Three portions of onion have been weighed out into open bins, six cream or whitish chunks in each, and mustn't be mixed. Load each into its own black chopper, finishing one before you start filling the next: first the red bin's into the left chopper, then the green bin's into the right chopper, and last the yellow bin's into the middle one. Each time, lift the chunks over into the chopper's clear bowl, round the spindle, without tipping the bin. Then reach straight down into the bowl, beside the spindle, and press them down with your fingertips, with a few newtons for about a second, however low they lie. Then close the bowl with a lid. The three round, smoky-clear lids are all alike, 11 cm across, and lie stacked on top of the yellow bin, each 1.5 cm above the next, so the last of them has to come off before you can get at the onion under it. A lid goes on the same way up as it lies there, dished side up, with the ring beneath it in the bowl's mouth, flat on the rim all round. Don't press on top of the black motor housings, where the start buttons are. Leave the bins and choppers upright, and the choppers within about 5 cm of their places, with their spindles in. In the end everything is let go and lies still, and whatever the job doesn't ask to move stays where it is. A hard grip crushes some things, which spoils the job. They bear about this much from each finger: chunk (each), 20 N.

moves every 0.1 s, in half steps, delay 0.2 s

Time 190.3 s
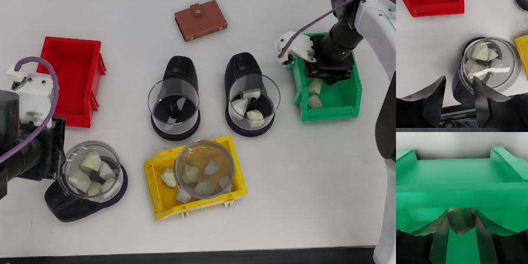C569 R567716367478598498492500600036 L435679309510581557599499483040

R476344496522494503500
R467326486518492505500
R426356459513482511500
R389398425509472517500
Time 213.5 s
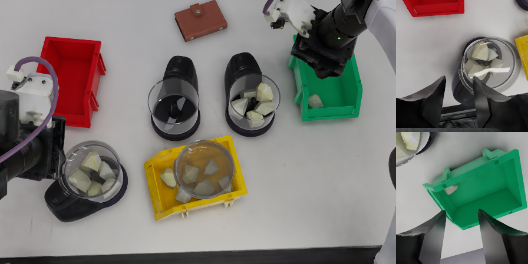C569 R558689358472595512527496596048 L435679309510581557599499483040

R485488485508438533500
R465502482498458524500
R461508479493474520500
R469502482493486516500
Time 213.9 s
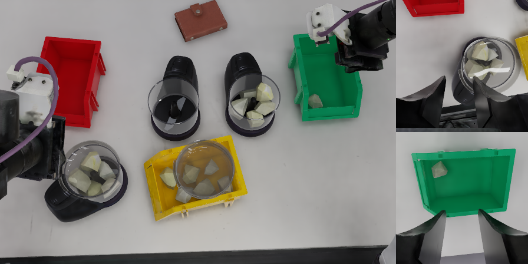C569 R566687359457590507492488599048 L435679309510581557599499483040

R471494482493492514500
R473492482493494512500
R475492482493496512500
R475492482491496511500
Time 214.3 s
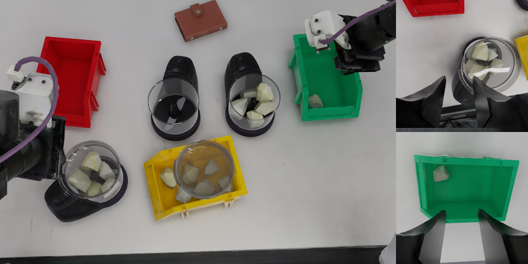C569 R565689359454589504485488598048 L435679309510581557599499483040

R477492484493498510500
R485494489493498508500
R492494495
R498496500
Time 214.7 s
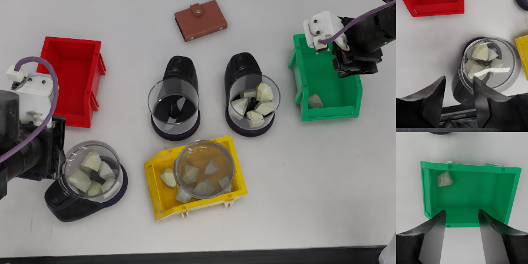C569 R562688357451587501484490598048 L435679309510581557599499483040

hold
hold
R504500504
R504500504
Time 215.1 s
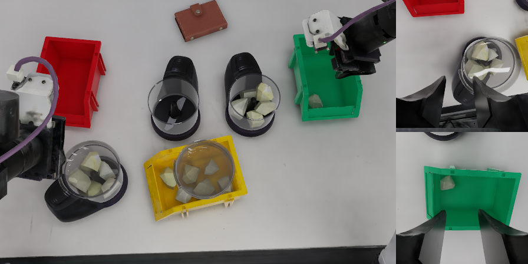C569 R561688357449586499483491598048 L435679309510581557599499483040

R504500502
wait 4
R502516498496500498495
R500530494492500497495
R497564488480498499494
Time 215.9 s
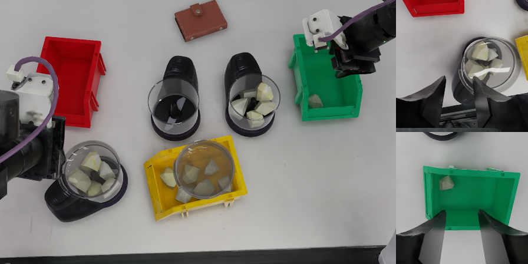C569 R561688357449586500483491598047 L435679309510581557599499483040

R493598480470496498500
R490616475464494498500
R486614471464494498500
R486582475474494498500
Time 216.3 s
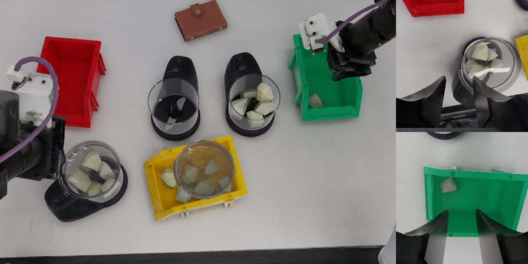C569 R561695356449586493483498599041 L435679309510581557599499483040

R487554477482494497500
R491528481490496497500
R495516486494496498500
R497512486
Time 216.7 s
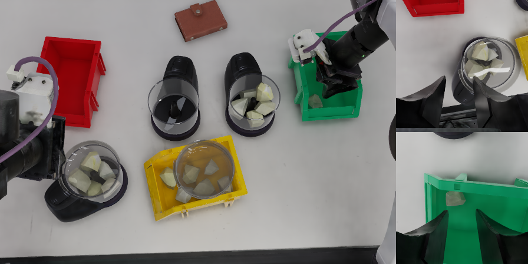C569 R560707354450584481481511598041 L435679309510581557599499483040

R497512488
R497512488
R497512488
R497510490
R498506494
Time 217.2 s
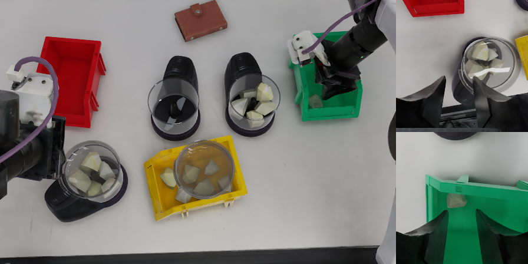C569 R559708353450584480481512597041 L435679309510581557599499483040

R502504498
R504502500
R504502502
hold
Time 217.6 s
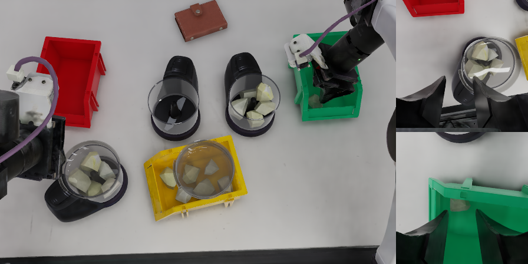C569 R559709352450584478480513597041 L435679309510581557599499483040

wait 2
R500506502498500500500
R498514500
R498520498494500500500
R496522498494500500500
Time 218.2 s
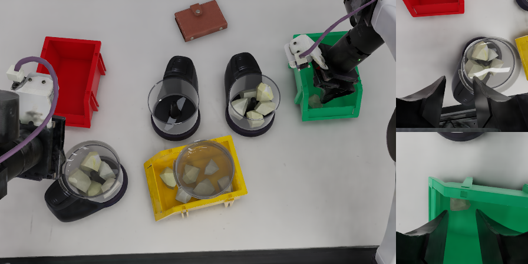C569 R559710352451584478480514597041 L435679309510581557599499483040

R494524496492500499500
R494522496494500500500
R492518495494498500500
R494516496
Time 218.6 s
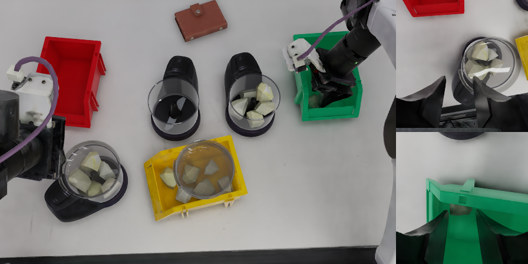C569 R559714351451583475480518596041 L435679309510581557599499483040

R494510496
R496506498
R496502498
R496502496
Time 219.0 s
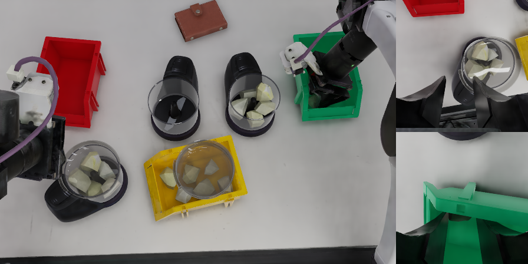C569 R558716351451583473479519596041 L435679309510581557599499483040

R498500496498500500495
R498500496498500500495
R498500498498500500492
R498498498498500500492
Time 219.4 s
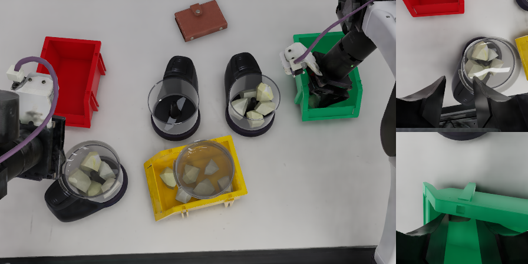C569 R558716351452583473479519596038 L435679309510581557599499483040

R498498498498500502492
R498498498498500500492
R500498498498500500492
R500498498498502502495
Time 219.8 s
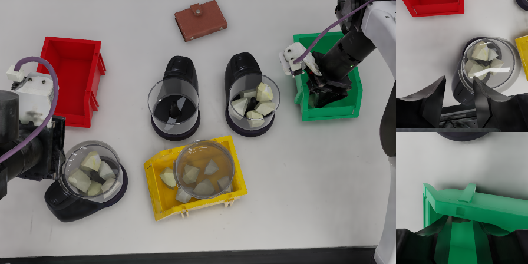C569 R558716351452583473479519596030 L435679309510581557599499483040

R500498498498502500495
R500498498498500500506
hold
hold
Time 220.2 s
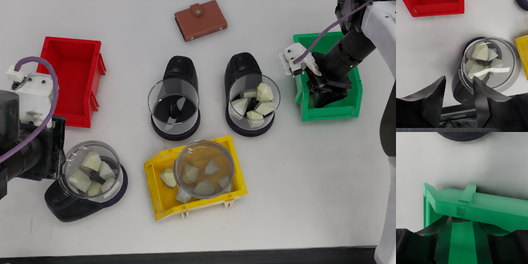C569 R558717350452583472479520596030 L435679309510581557599499483040

hold
hold
hold
hold
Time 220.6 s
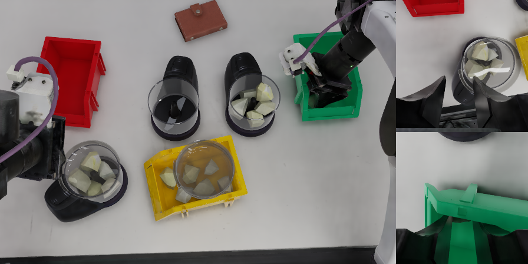C569 R558717350452583471479521596030 L435679309510581557599499483040

hold
R501488508504502500500
R505476514508502501500
R509452521514504501500
R513430523520504501500
R518400525528506502500
R520370527538506502500
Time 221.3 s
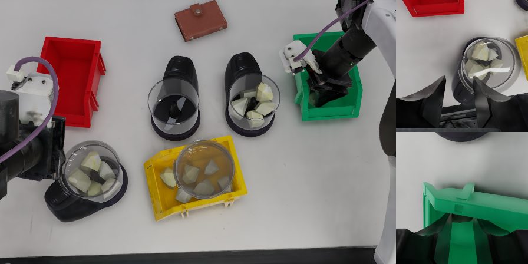C569 R558715351452583473479519596030 L435679309510581557599499483040

R511324523550504503500
R499292512556502506500
R449324485548492503500
R404368462538482498500
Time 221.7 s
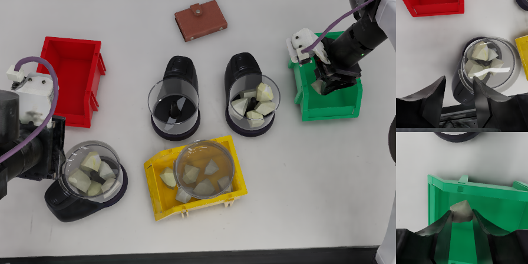C569 R559701354451586484480506598030 L435679309510581557599499483040

R363436443522476495500
R346488438510472493500
R359502449513478491500
R376492464518484493500
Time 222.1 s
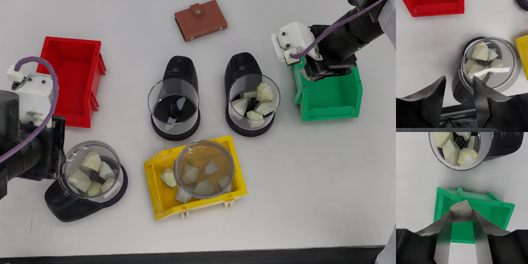C569 R544682347452587493468491594030 L435679309510581557599499483040

R407496480516492493500
R430502491514496495500
R467510508510502497500
R489518517506506498500
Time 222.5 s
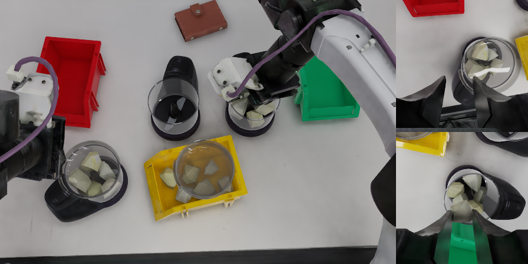C569 R523685337459590486454493588030 L435679309510581557599499483040

R501516522506508498500
R501516520504506500500
R501510520506506500500
R501506518506504500500
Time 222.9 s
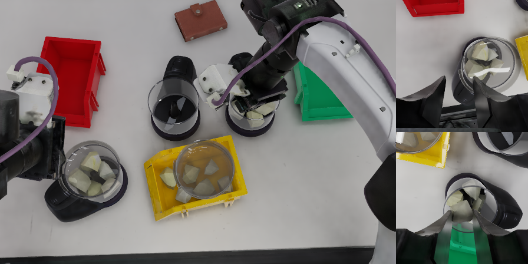C569 R520686336460591486453493588030 L435679309510581557599499483040

R501506518508504503500
R501504518508504503500
R501504516506504502500
R501500512
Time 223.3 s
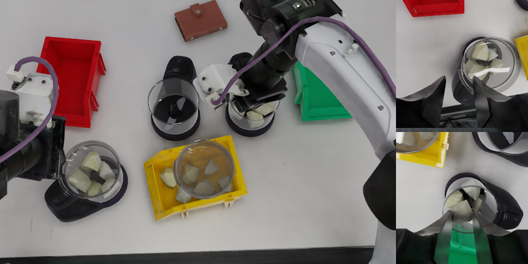C569 R520687337461591486454493588030 L435679309510581557599499483040

R503498508
R504498504
hold
R500496498
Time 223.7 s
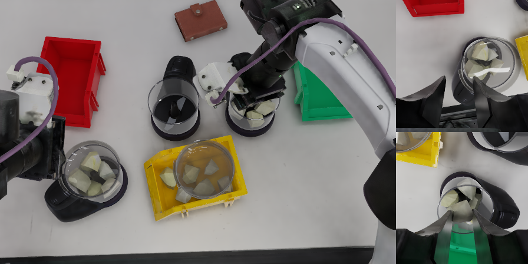C569 R519687338460591489455491589030 L435679309510581557599499483040

R500496498
R500496498
R500496498
R500496498
R500496498
R500496498
R500496498
R502506502498500498500
R504516506494502498500
R502528506492502495500
R501540508490502493500
R498548506488500493500
R496550506488500493500
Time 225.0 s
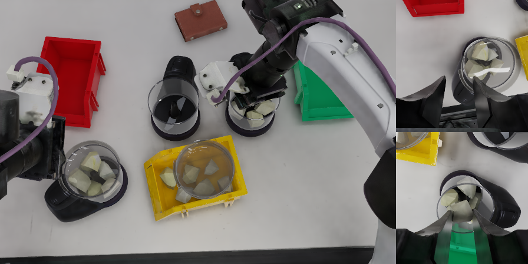C569 R520688339460591488456492589030 L435679309510581557599499483040

R492542501490498493500
R488532497492498495500
R488520497494498498500
R492514499
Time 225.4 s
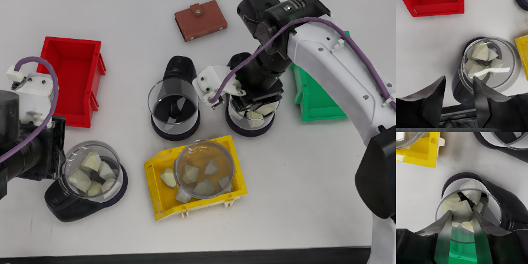C569 R520694339463591483455498590030 L435679309510581557599499483040

R492512499496498498514
R492512499498498498508
R492512499496498498505
R492512499
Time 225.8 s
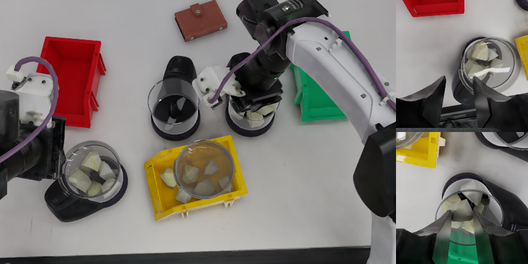C569 R520695339463591483456499590036 L435679309510581557599499483040

R492510499
R494508498
R496500496
R500496498
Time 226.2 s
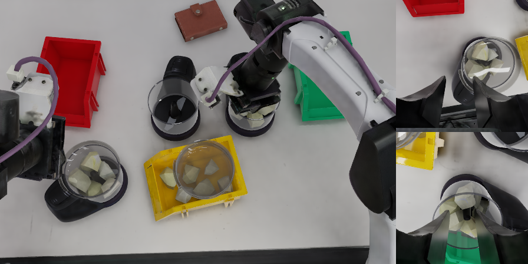C569 R519697339464591482455500589038 L435679309510581557599499483040

hold
hold
hold
hold
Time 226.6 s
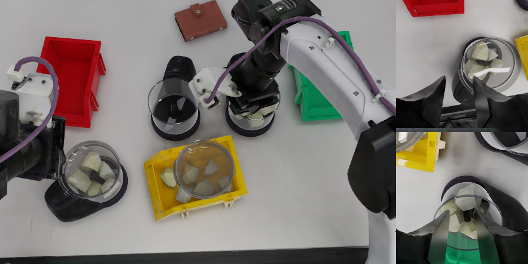C569 R519697339464591481455501589038 L435679309510581557599499483040

hold
R506478506508502505500
R509458511512504507500
R541444521507524520495
R568432530502542534495
R590434536493556544490
R590446536489562547490
R555464524489546541490
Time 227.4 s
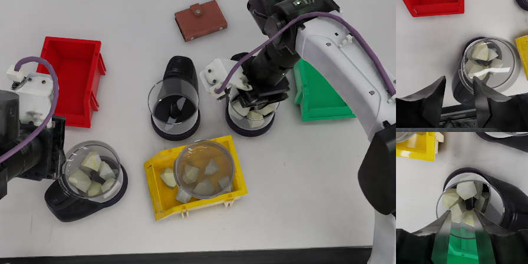C569 R526692341458589485465499594032 L435679309510581557599499483040

R523478510490532535490
R494480500496514528490
R484480497501506522490
R486480497503502516492
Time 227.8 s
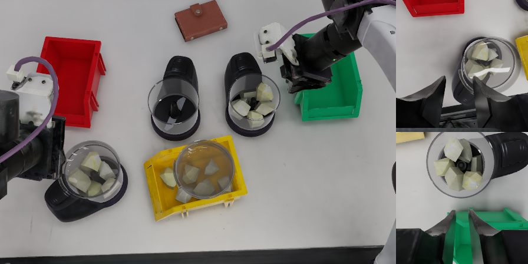C569 R539689346443582493490502599018 L435679309510581557599499483040

R488480499505502514494
R490482499505502512495
R494482500505502510495
R498484502504502506500
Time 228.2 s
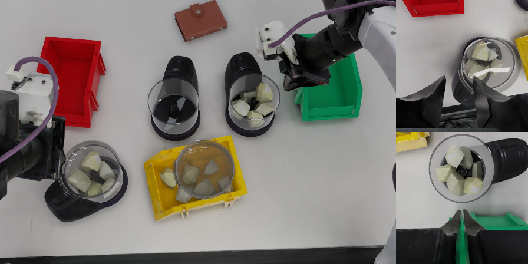C569 R537689345439579492491503600004 L435679309510581557599499483040

R500492504
hold
R500504502
R500506500500500498505
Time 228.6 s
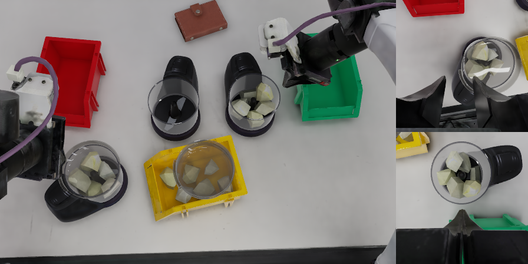C569 R537686345436576495492500600000 L435679309510581557599499483040

R500506500
R500506500
R502506498
R502504498
R502504498
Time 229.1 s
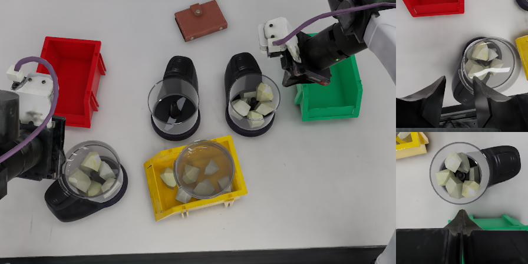C569 R536686346436576495492500600000 L435679309510581557599499483040

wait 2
R494504498499502492500
R486504495497506486500
R470508494496518470500
R452508493497528456500
R440506494498538442500
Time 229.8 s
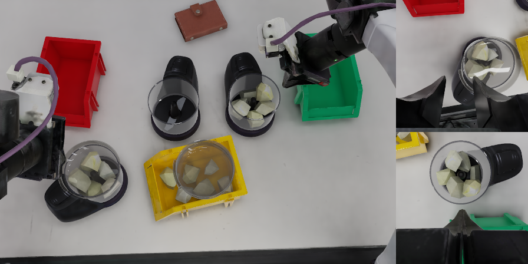C569 R536687345438578495494502600000 L435679309510581557599499483040

R440500500500548434500
R455498511502550436500
R473512510498550440500
R500524502493542449500
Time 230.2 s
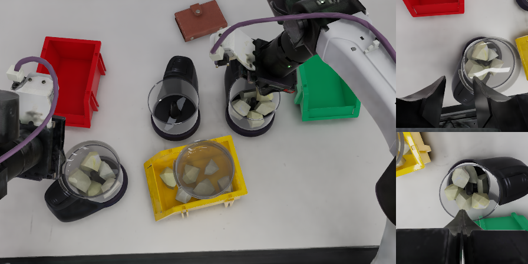C569 R524686342457590500505503600000 L435679309510581557599499483040

R512520499493532459500
R518510499496522474500
R514500501499512484500
R510500503501506488500
